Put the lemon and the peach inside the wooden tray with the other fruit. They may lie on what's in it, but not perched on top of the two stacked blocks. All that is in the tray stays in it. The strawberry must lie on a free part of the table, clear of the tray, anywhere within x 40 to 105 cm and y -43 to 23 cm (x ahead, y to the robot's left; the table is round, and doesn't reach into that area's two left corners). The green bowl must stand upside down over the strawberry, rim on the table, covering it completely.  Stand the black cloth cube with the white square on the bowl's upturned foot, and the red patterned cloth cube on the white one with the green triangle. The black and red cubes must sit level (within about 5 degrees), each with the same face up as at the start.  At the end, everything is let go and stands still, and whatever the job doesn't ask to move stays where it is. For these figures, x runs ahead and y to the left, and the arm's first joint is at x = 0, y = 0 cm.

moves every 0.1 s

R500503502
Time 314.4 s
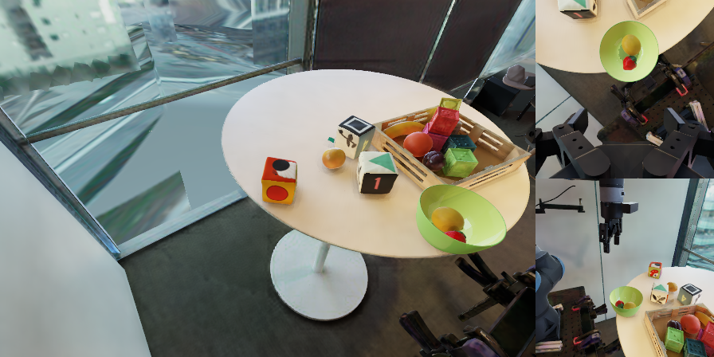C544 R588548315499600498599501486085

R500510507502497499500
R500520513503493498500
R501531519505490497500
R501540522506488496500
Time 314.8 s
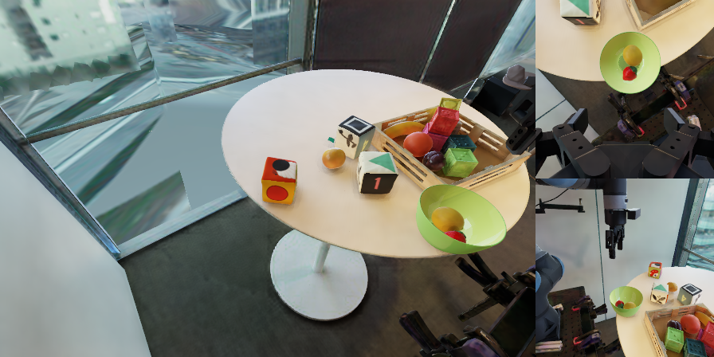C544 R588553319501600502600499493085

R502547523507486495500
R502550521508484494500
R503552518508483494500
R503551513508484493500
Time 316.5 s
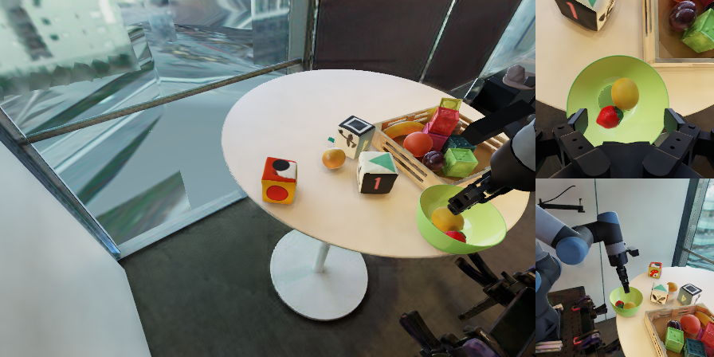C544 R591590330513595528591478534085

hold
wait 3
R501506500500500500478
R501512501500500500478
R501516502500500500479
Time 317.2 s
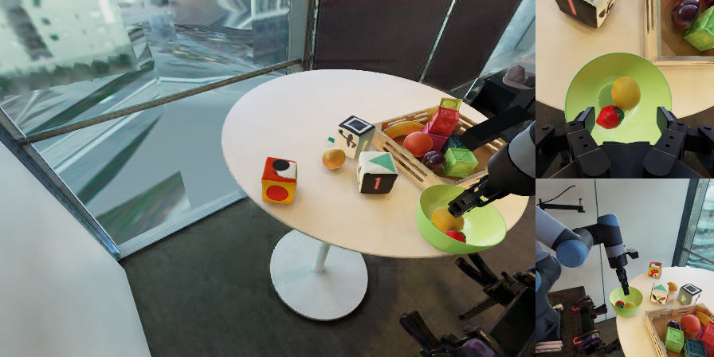C544 R591593330513595528591478534067

R501516503500500500494
R501516503
R501515503
R501515503
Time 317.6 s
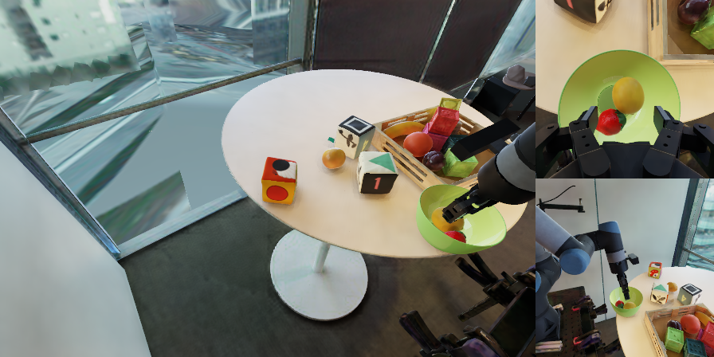C544 R591598331513595527591477535063

R502515504
R502515504
R502515505
R502515505
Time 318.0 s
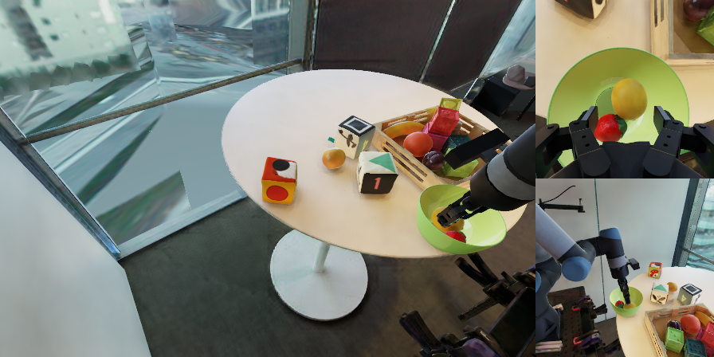C544 R592605332513595527591477535063

R502515506
R502515505
R502515505
R502515505
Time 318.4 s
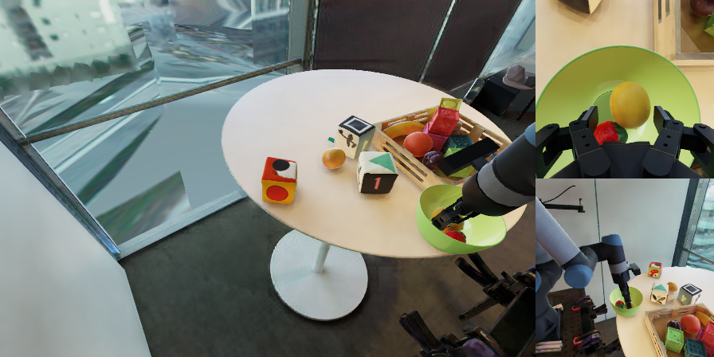C544 R593610334513595527591477535063

R502513505
R502511505
R502508504
R501507503
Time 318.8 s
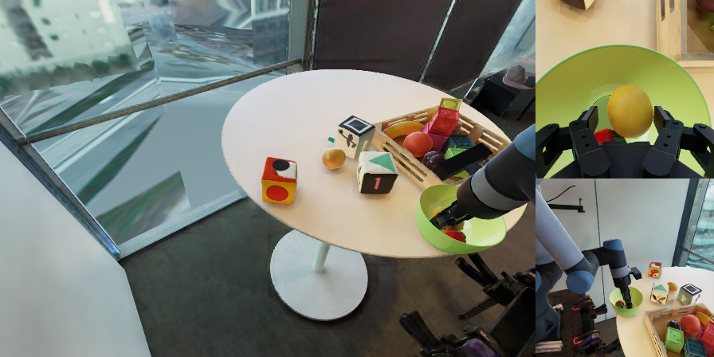C544 R593614335513595527591477535063

R501504502
R500503502
R500500501501500500460
R500500501501500500460
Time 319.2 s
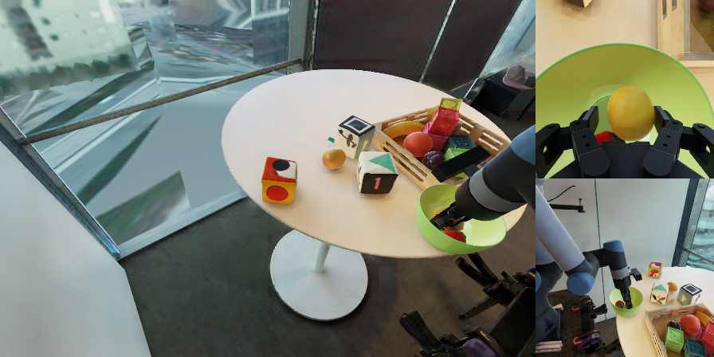C544 R594615335513595528591477534055

R500498501501500500460
R500497502500500500460
R500497501500500500460
R500497501500500500460
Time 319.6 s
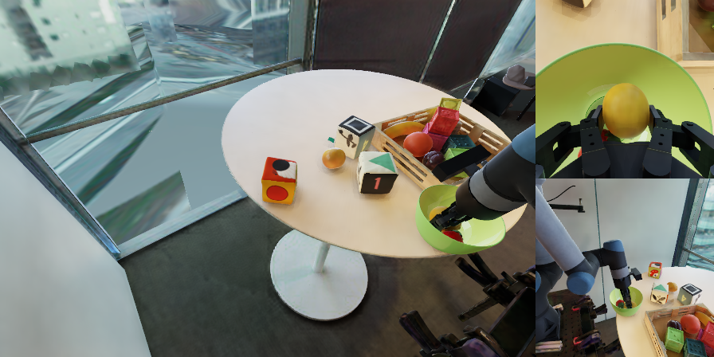C544 R594615335513595527591477535047

R499492499
R498486498
R497482497
R498482497
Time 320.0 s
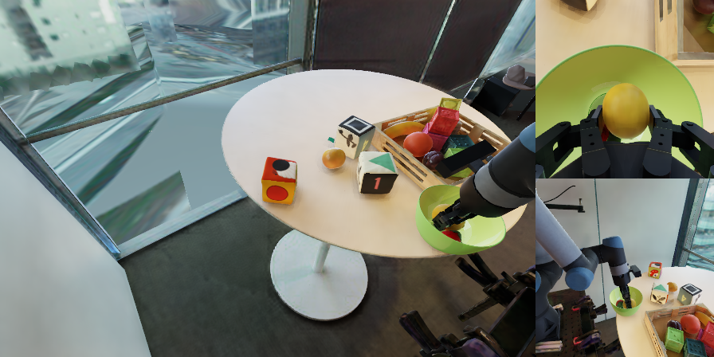C544 R593612334513595527591478535047

R498484497
R498483498
R498482500
R499481500
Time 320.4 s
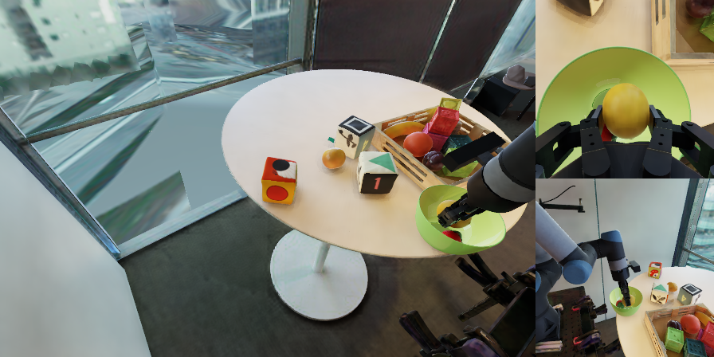C544 R593606332513595527591478535047

R499481500
R499483500
R499482501
R499482502
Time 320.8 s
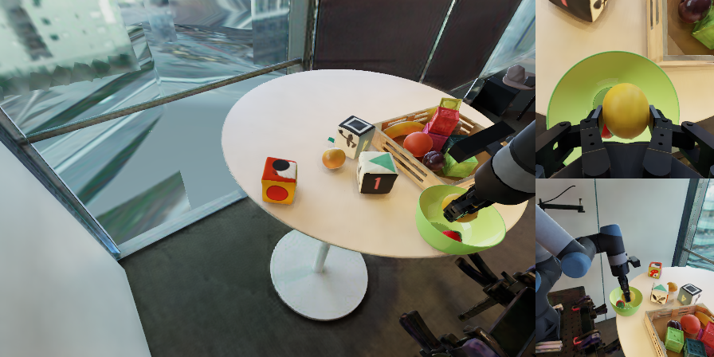C544 R592600332513595527591478535047

R499481502
R499481502
R500482501
R500482501
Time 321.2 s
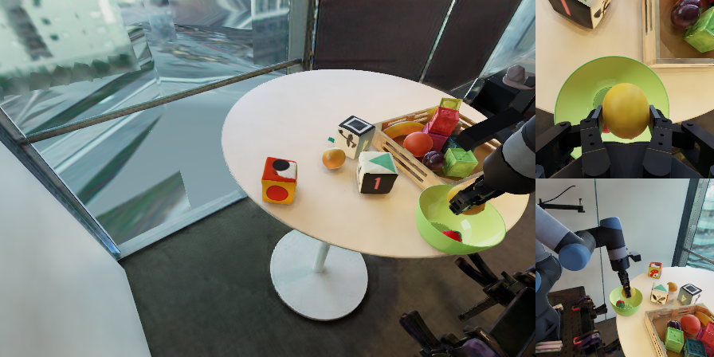C544 R592595332513595527591478535047

R500482501
R500481502
R500481502
R500482502
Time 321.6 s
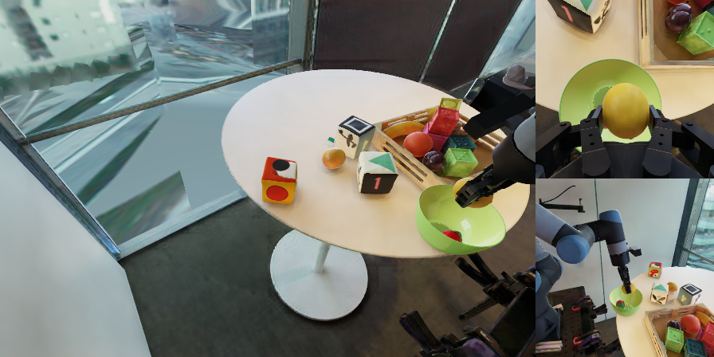C544 R592588332513595527591478535047

R500488502
R500493502
R500497501
R500498501
R500498501
R500498501
hold
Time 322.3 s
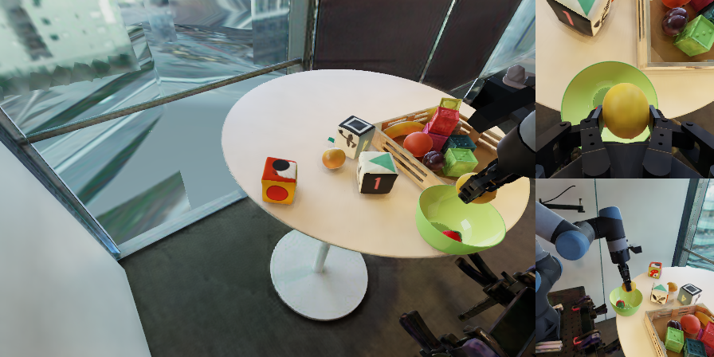C544 R592586332513595528591477534047

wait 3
R500499504500502501490
R503497514500507503490
R508495528499515505490
R514494543498524506490
R520494555496532508490
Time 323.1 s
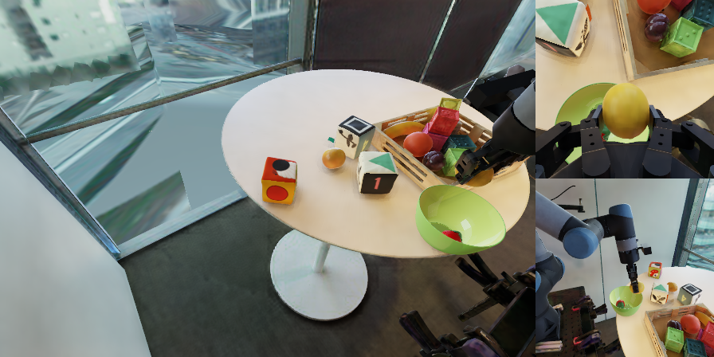C544 R596584343513596524597483515047

R528496565496537509490
R537498571496542510490
R546502574496544510490
R554505574495546510490
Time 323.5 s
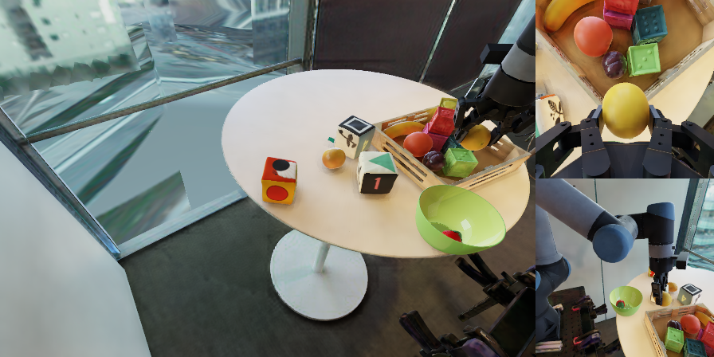C544 R610583369511599513593495464047

R560509572495546510490
R564512566495545509490
R564515558496542508490
R561516548496538507490
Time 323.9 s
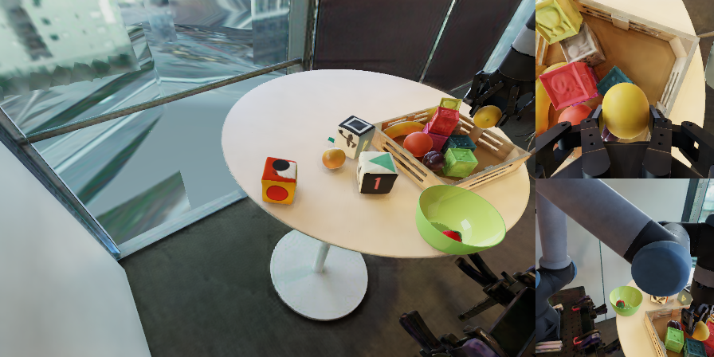C544 R633586392504600504561501421047

R554516538496532505490
R543514527496524504490
R527510515498515503490
R512506506499507502490
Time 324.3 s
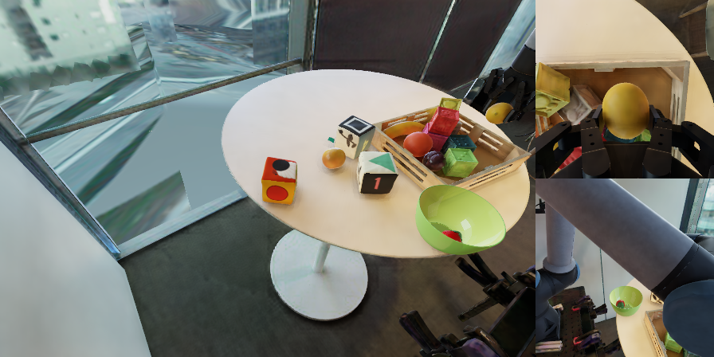C544 R647590401501600500537500407047

R503504501
R500503500
R500503499
R500503499
R500502500
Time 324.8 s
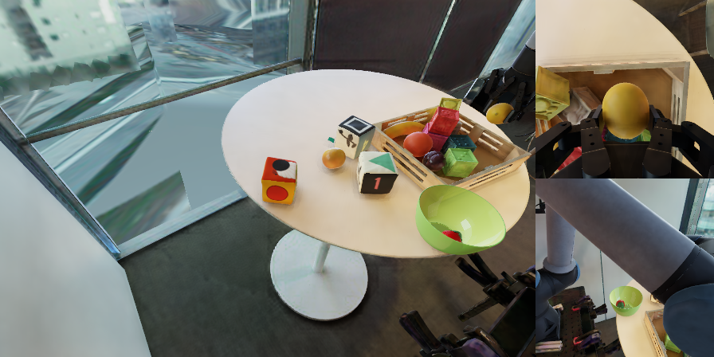C544 R647590401500600500536500407047

hold
hold
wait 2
R500507500
R500513500500499500490
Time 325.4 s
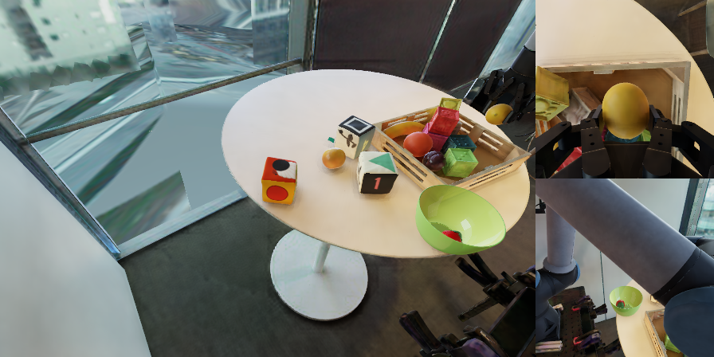C544 R647592401500600500536500407047

R500517500
R500512500
R500512500500499500490
R501514500
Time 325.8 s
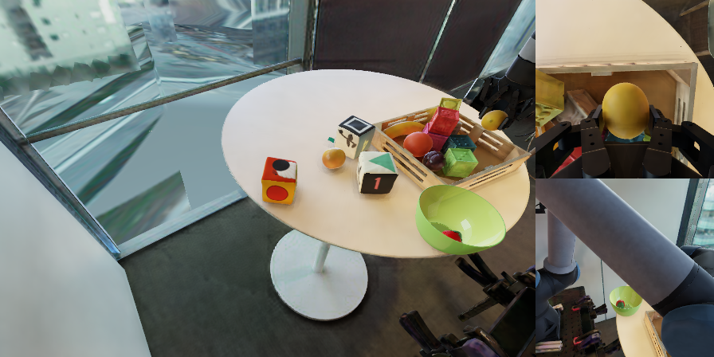C544 R648596401500600500537500407047

R501517500500498500490
R500512500
R500512500
R500514500500499500490
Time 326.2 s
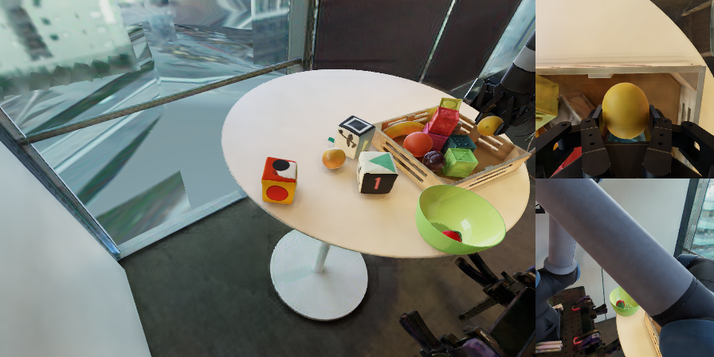C544 R648600401500600500538500407047

R500518500
R499513499
R499512499
R500513499
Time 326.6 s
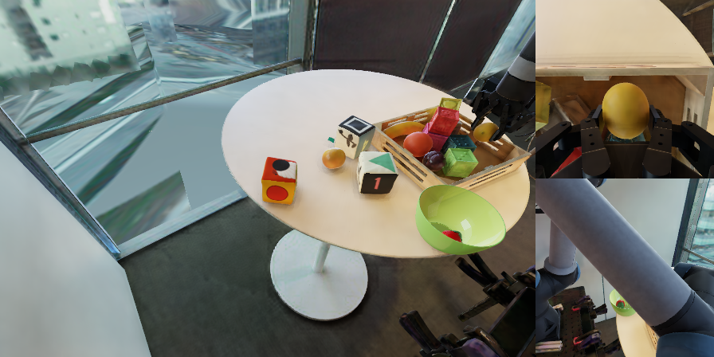C544 R648606401500600500539500408047

R500517500
R500513500
R499511500
R499510499
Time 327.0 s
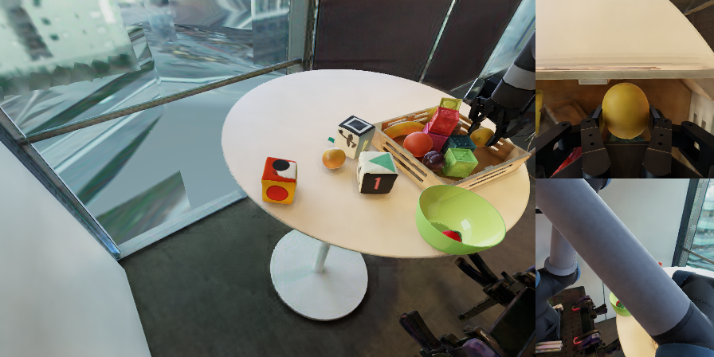C544 R648610401500600500539500408047

R499510499
R500508499
R500505500
R499504500
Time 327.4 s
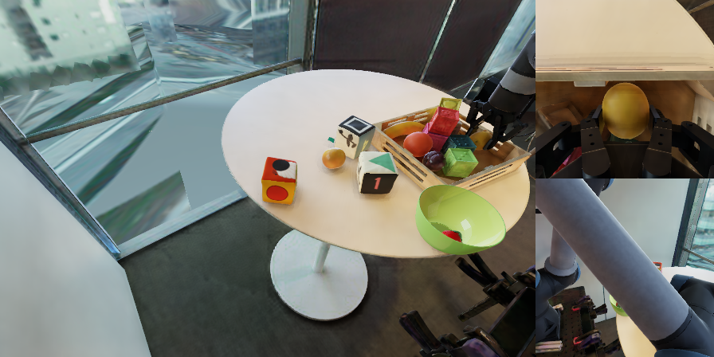C544 R648613401500600500539500408047

R499502500500499500516
R499501500500499500516
R500500499500499500516
R500500499500500500511
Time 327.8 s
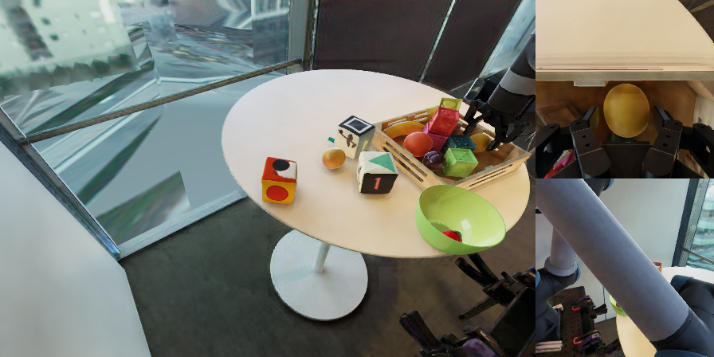C544 R648613401500600500539500408062

R500498500
R500496501
R500490500
R500485500
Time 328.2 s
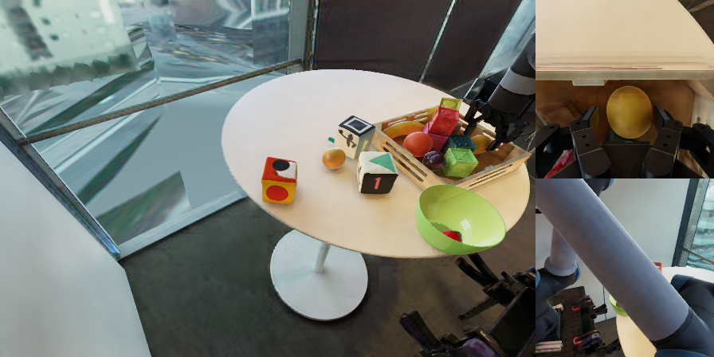C544 R648612401500600499539500408062

R500484501
R500484502
R500482502
R500483502
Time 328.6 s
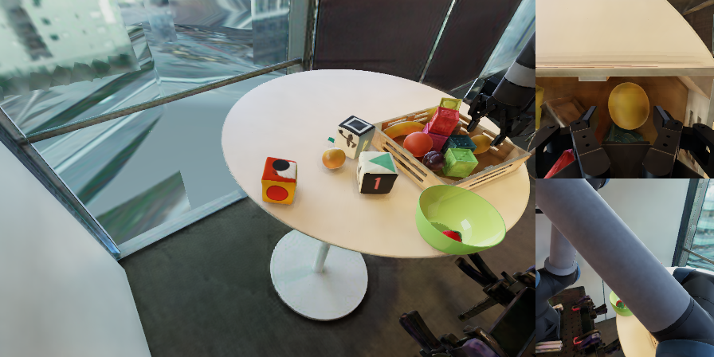C544 R648607401500600499539500408062

R500482501
R500482501
R500482501
R500483502501499500518
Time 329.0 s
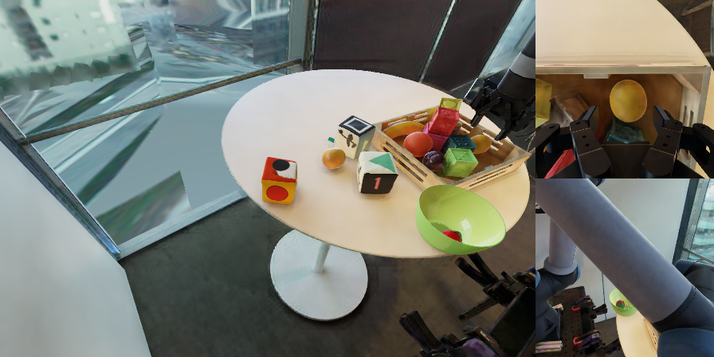C544 R648603401500600499539500408063

R500481502501499500518
R500483502501500500517
R501482501500500499505
R501482501
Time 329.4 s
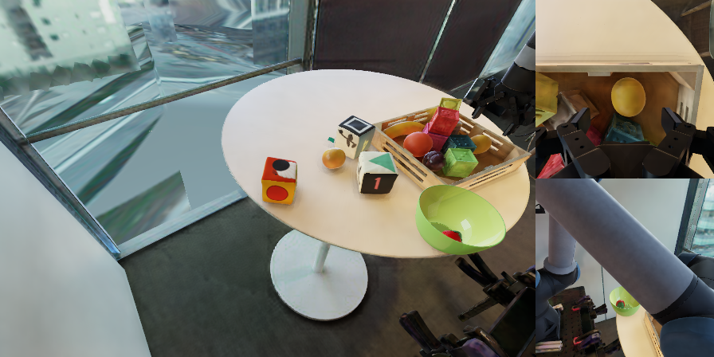C544 R648599401500600499539499408080

R501482501
R500483501
R500481501
R500482501
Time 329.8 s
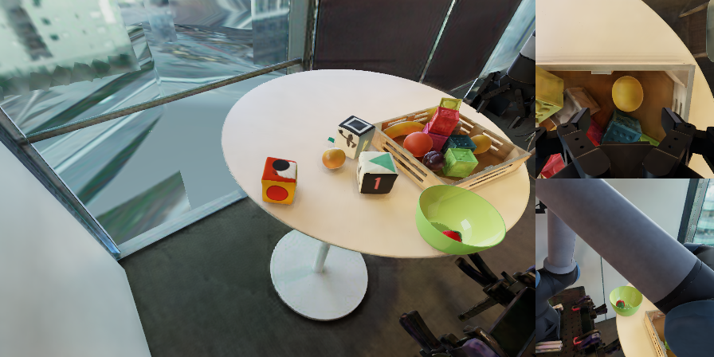C544 R648594401500600499539499408080

R500482501
R500482501
R500483502
R500483501
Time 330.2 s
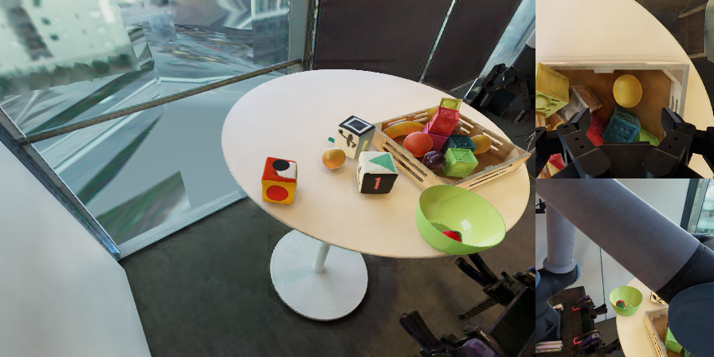C544 R648589401500600499539499408080

R500481501
R500482501
R500488501
R500494501
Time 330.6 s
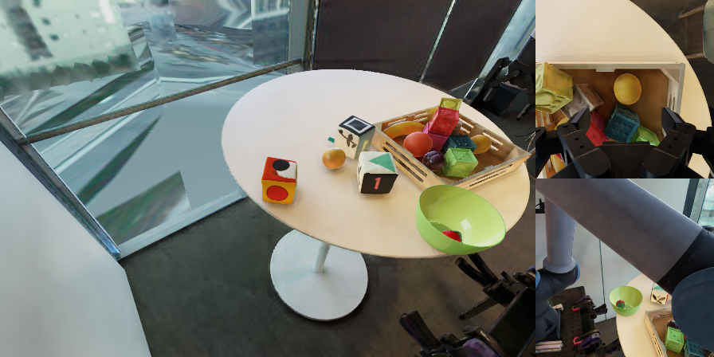C544 R648586401500600499539499408080

R500495501
R500495500
R500496500
R500497500
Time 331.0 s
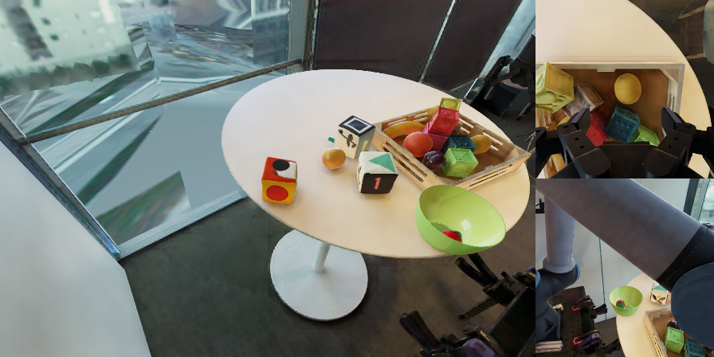C544 R648585401500600499540499408080

hold
hold
R492500502
R470502506501501500500
R438506510501502500500
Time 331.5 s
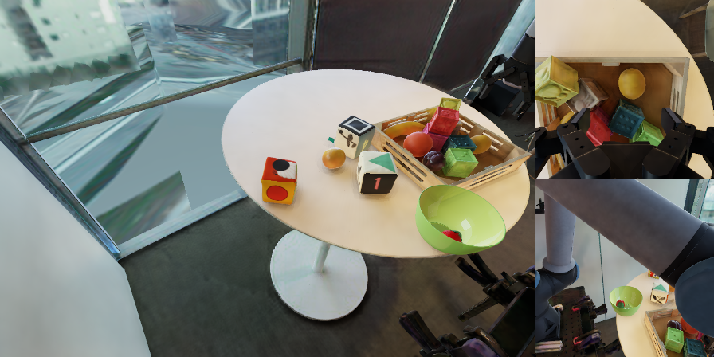C544 R641585402500600500539500408080

R405511511500503500500
R380515507499503500500
R364517498499504500500
R356518486500504500500
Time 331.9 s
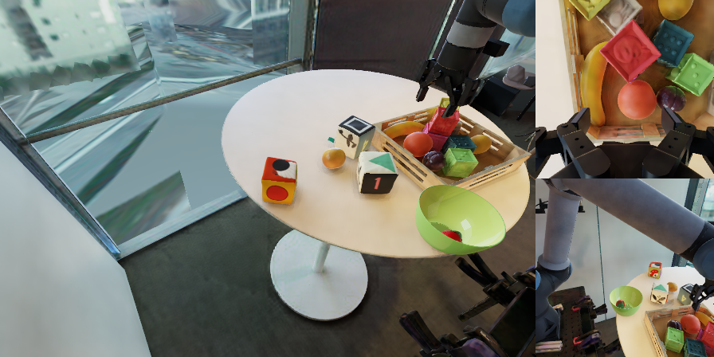C544 R598589404500600500535500406080

R357519474500504500500
R367518465500503500500
R386517461499503500500
R411514464
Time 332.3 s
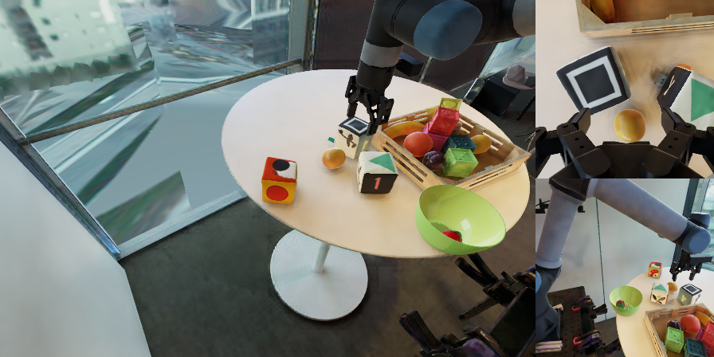C544 R556593395500600500532500405080

R444511475500502500500
R475507488
R495505498
R501505500
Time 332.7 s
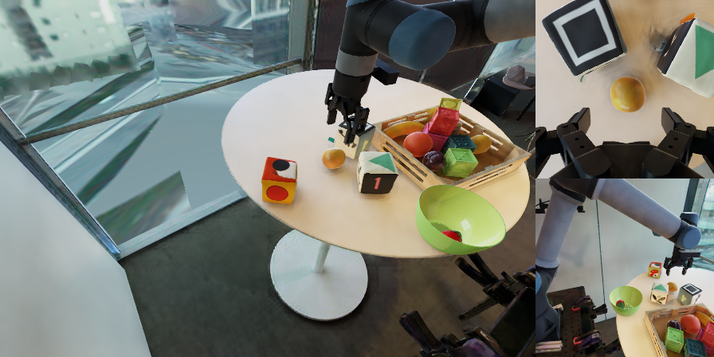C544 R542595389500600501531501405080

R501505500
R501505500
R501505500
R500503500
hold
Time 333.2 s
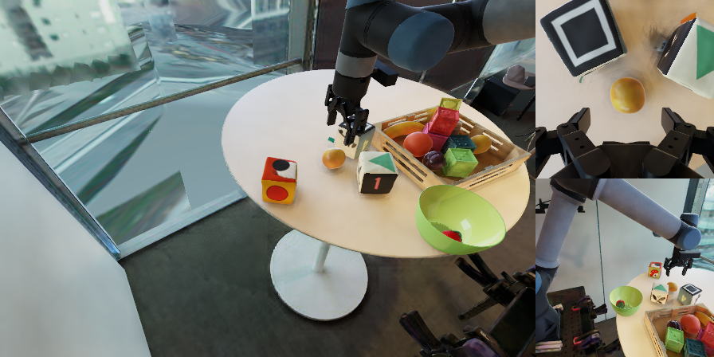C544 R542596389500600500531500405080

hold
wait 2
R501506499500502500500
R501512499500504500500
R501516499500505500500
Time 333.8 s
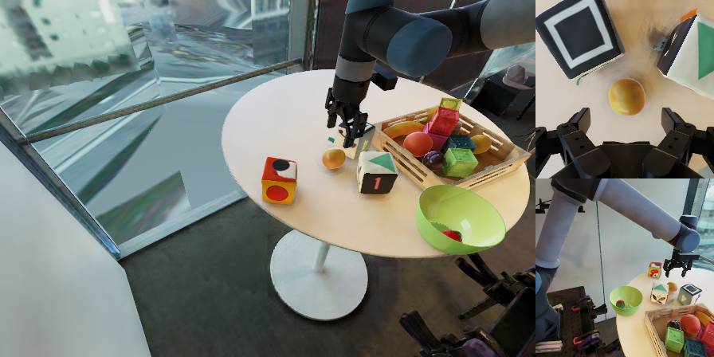C544 R542598388500600500528500404080

R500516499500504500500
R501516499500504500500
R501515499500504500500
R501515499500505500500
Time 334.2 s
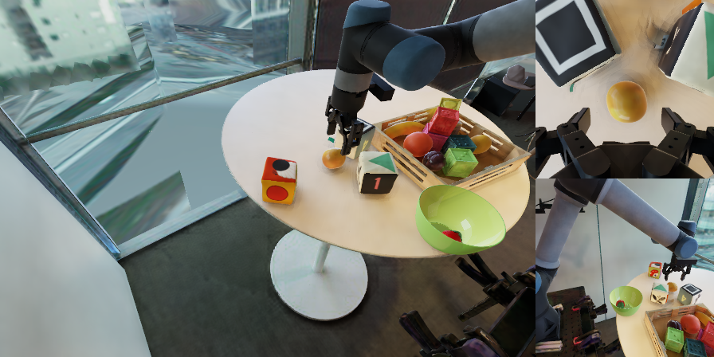C544 R542604388500600500523500403080

R500516499500505500500
R500516499500505500500
R500516500
R500516500
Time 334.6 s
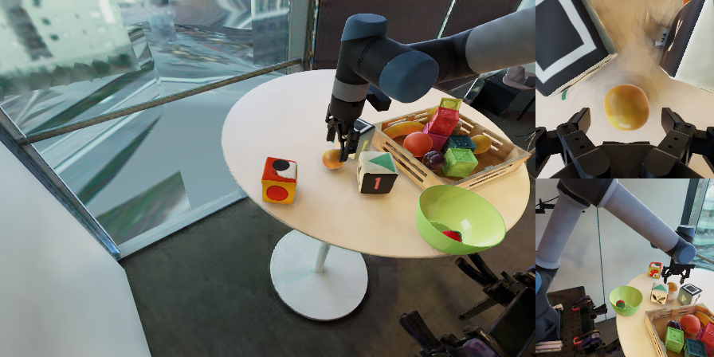C544 R542609388500600500518500402080

R500515500
R500513499
R500512499
R500510499
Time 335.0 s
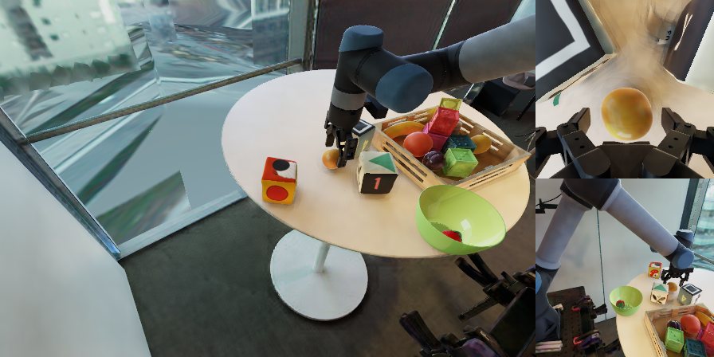C544 R542614388500600500518500402080

R500508500
R500505500
R500504500
R500502499500500500460
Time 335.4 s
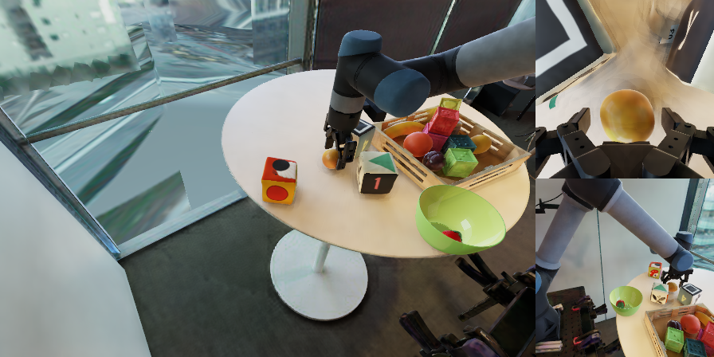C544 R542616388500600500518500402079

R500501499499500500460
R500499499499500500460
R500498500500500500460
R500498500500500500460
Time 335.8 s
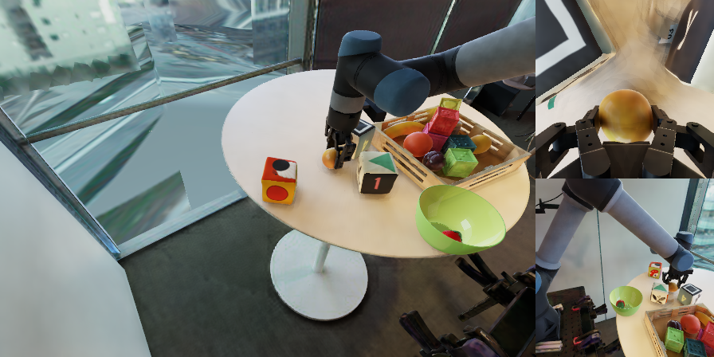C544 R542616388500600500518500402054

R500497500500500500460
R500491500500500500460
R500486500501500500460
R500481501
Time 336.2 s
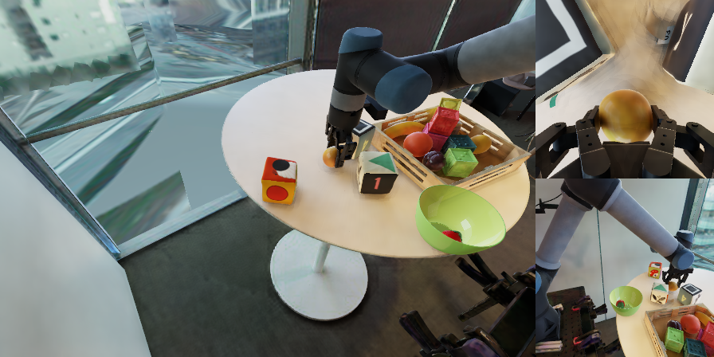C544 R542614388501600500517499402054

R500479501
R499482501
R499481501
R499480502
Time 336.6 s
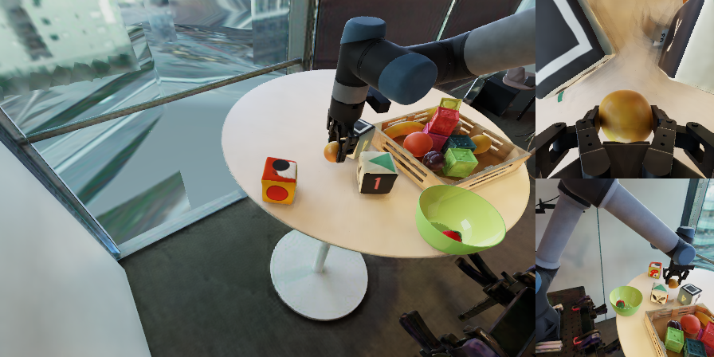C544 R542609388501600499517499402054

R499477502
R499477502
R499481501
R499487501
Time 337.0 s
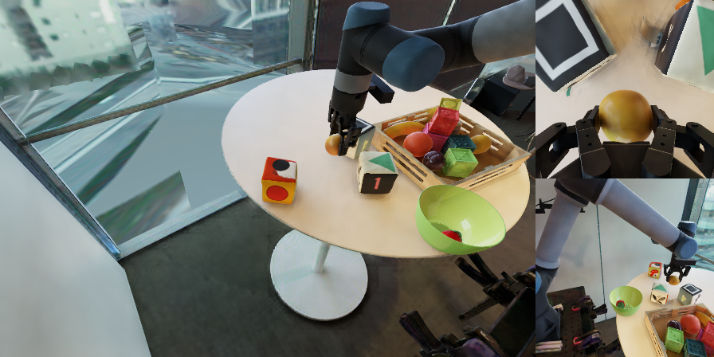C544 R542604388501600499517499402054

R499492501
R499494501
R499494501
R500495501
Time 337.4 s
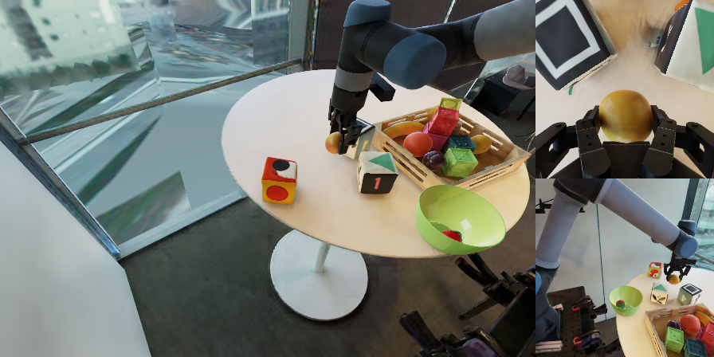C544 R542603388500600500517500402054

R500497501
hold
hold
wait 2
R509487502500503500490
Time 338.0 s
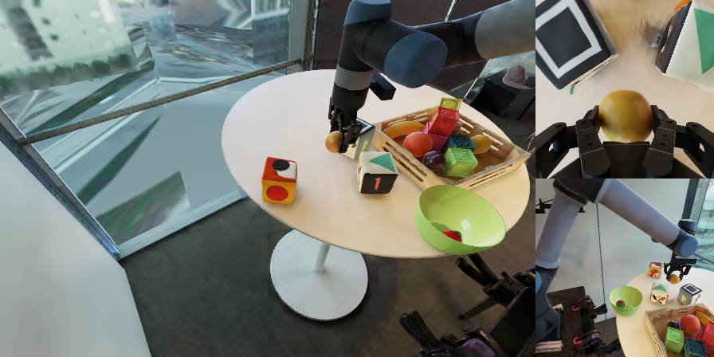C544 R542602388500600500517500402054

R534454506500512500490
R564414506500522501490
R584391500500529501490
R581396490500528500490
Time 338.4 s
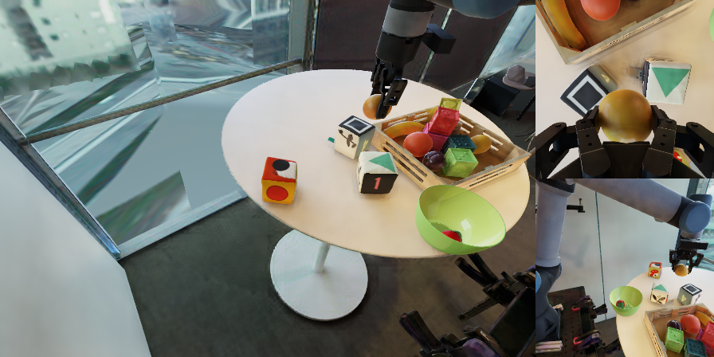C544 R564573388500600500491500400054

R558426487500521500490
R528465492500510500490
R508492498
hold
